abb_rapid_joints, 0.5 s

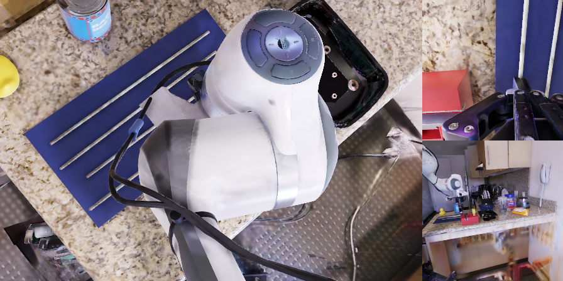R joints -1 7 8 -118 -2 125 61, 561 71 49, -2 -2 -100, 80 60 -3, 3. Camera 455 200 708, 10 -19 -98, -2 -98 19
MoveAbsJ [-0.5,7.0,8.2,-118.2,-2.2,124.8,61.3], vmax, fine, tool0;
g_MoveTo 2.7;

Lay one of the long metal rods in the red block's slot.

MoveAbsJ [-2.2,2.5,7.9,-115.7,0.0,119.2,26.3], vmax, fine, tool0;
g_MoveTo 0.0;
